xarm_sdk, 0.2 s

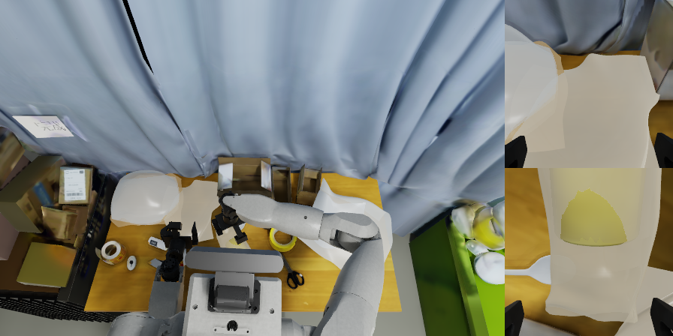R 453 64 111, -2 1 -100, -50 87 2, 89. L 438 252 142, 93 1 -37, 2 -100 1, 89. Camera -12 -34 1398, 50 2 -87, 6 -100 1
right.set_servo_cartesian([453.5, 64.5, 111.3, 178.9, -0.8, -150.2])
right.set_gripper_position(843)
left.set_servo_cartesian([438.1, 252.1, 141.7, 178.6, -68.1, 2.4])
left.set_gripper_position(842)

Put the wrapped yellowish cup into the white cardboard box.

right.set_servo_cartesian([456.5, 65.8, 113.1, 179.0, -0.5, -149.3])
left.set_servo_cartesian([438.1, 252.1, 141.6, 178.6, -68.1, 2.4])
